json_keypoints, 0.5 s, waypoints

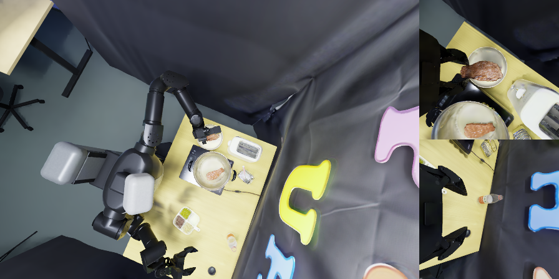R 483 -354 235, 78 18 -60, 24 -97 3, 92. L 218 379 151, 6 3 -100, 58 -82 1, 38. Camera 337 202 1446, -6 14 -99, 93 38 0
{"right": {"points": [389.9, -375.6, 307.4, 469.7, -299.7, 233.7, 497.1, -408.7, 236.9]}, "left": {"points": [211.4, 375.5, 270.7, 234.8, 354.8, 151.3, 201.4, 402.4, 150.6]}}

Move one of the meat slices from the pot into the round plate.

{"left": {"points": [194.6, 408.2, 214.0, 207.4, 405.3, 94.3, 196.3, 421.9, 94.4]}}
